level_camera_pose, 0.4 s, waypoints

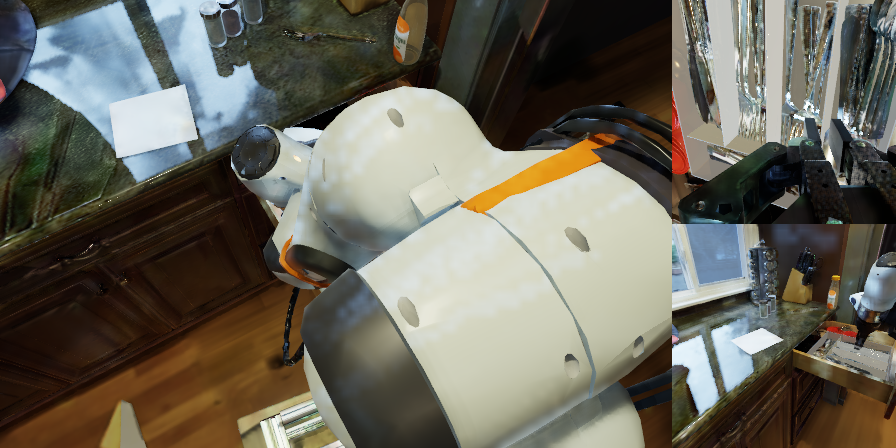R -11 792 435, 24 93 28, -79 36 -49, 15. Camera 780, 1 89 45, 100 -1 0
R497698359524593528421536451015

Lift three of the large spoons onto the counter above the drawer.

R494722362522594527421533449016
